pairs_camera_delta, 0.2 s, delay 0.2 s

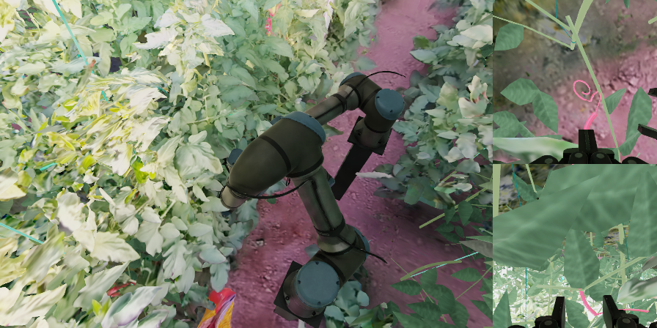R 26 42 1434, -92 37 14, 26 83 -49, 37. L -29 82 1380, 2 32 95, 83 -53 16, 1. Camera 1715, 0 -50 -86

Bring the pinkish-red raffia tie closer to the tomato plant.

R: position x=-6 y=+3 z=+1 grip=-1 | L: position x=+0 y=+0 z=+0 rotation rx=+0.0 ry=+0.0 rz=+0.1 grip=-1
